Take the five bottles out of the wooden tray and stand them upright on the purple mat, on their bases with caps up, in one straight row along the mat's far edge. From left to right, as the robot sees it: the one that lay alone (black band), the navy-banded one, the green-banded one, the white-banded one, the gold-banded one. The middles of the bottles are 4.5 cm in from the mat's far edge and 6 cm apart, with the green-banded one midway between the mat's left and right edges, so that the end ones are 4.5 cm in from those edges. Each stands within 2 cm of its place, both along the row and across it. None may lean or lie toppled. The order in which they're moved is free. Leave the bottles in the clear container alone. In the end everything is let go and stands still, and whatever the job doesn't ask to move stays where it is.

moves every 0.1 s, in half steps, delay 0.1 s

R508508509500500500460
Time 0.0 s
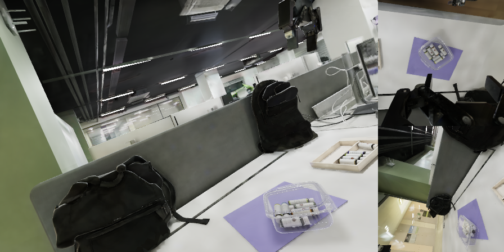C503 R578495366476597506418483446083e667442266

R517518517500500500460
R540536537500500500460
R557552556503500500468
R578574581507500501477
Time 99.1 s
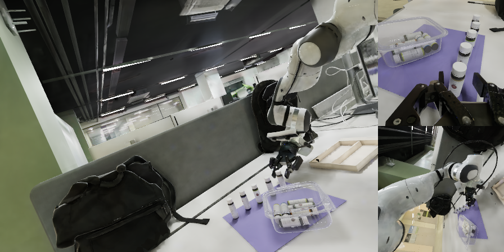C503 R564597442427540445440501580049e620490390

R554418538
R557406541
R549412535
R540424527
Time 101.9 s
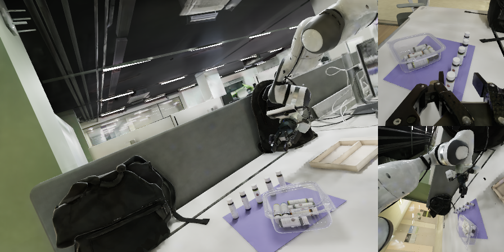C503 R576575451427541445440501580049e626481389

hold
hold
hold
hold
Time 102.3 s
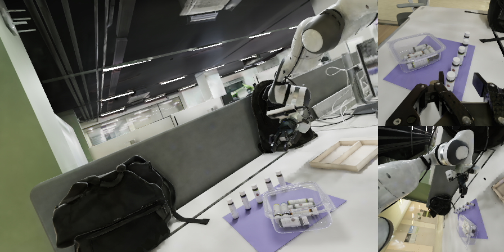C503 R576575451427541445440501580049e626482389

done
